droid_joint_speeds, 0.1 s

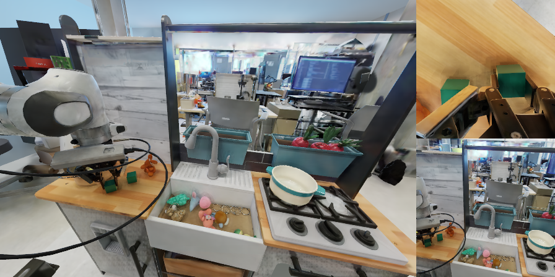R joints 5 57 1 -102 -2 160 -31, 602 69 182, 0 0 -100, -62 79 0, 29. Camera 328 -305 528, 89 15 -43, 18 -98 5

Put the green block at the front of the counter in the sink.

[-0.08, -0.26, 0.00, -0.20, 0.02, -0.07, -0.03, 1.00]
